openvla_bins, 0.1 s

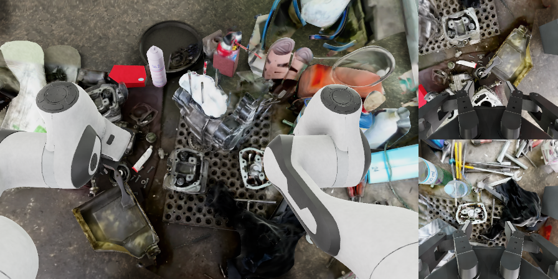R 226 59 885, 0 40 92, 1 92 -40, 55. L -258 50 863, -2 37 93, -35 87 -36, 51. Camera 1182, 2 -40 -92

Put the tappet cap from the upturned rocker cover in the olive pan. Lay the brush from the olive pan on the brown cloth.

122 131 149 127 128 128 150 124 133 148 127 134 144 96
